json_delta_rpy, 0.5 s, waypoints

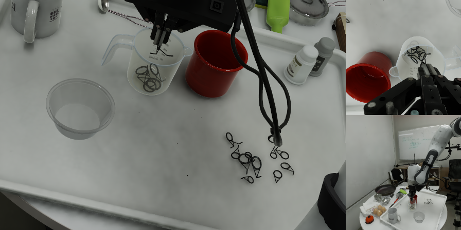R 541 133 119, 8 -1 -100, 3 100 -1, 3. Camera -93 177 705, 64 -11 -76, 14 -95 26

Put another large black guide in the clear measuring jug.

{"arm": {"position": {"x": 12.9, "y": 0.4, "z": -40.7}, "rotation": {"roll": 0.8, "pitch": -1.4, "yaw": 1.5}, "grip": 0.00}}
